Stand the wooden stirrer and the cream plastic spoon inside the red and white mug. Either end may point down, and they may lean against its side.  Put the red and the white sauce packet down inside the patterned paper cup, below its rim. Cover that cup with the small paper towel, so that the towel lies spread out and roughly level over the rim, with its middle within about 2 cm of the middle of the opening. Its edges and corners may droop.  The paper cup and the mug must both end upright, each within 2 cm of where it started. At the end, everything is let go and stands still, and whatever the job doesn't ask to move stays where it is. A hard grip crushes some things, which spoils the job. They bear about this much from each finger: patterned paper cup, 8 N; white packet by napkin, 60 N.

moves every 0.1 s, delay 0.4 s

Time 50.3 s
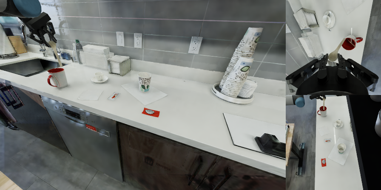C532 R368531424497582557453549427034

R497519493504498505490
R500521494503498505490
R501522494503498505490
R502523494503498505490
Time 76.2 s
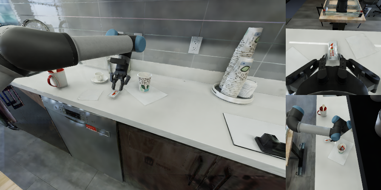C532 R461588401481579441405500531039

R499502501
R499502501
R499502501
R499501501
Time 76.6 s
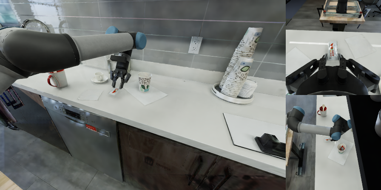C532 R461586402481579441405500531039

hold
hold
R505494504505501500490
R519478514517504500490
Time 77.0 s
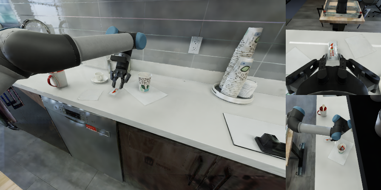C532 R461587402481579441405500531039

R540452528534507499490
R562419540551508497490
R578390545562507494490
R565404536551504494490
R564396530549502492490
R550410520538500492490
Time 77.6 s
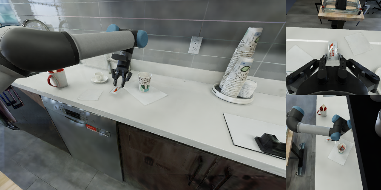C532 R466582407479587456406494534039

R536432512527499493490
R523454506517499495490
R513472501510500497490
R507483499505500498490
